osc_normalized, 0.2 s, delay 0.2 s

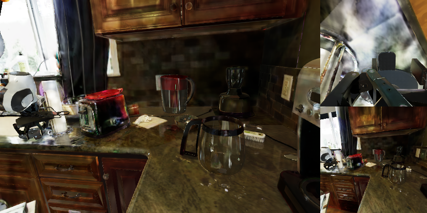R 623 -111 27, 37 7 -93, -22 98 -1, 55. Camera -407 -235 371, 82 -51 -28, -54 -84 -6

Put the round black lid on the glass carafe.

[-0.001, 0.004, -0.016, 0.000, 0.000, 0.000, -0.24]
